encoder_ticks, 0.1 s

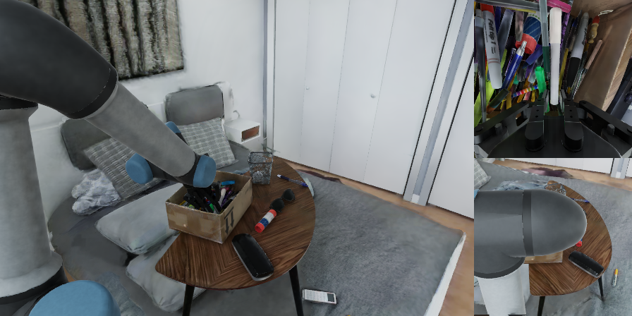R joints -168 -78 127 -145 -113 -17, 454 131 70, 17 -37 -91, 43 -81 41, 21. Camera -48 -365 599, 71 55 -45, 59 -81 -6
133,1165,3490,396,759,1853,21

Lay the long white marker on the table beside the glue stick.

131,1166,3490,395,760,1853,19
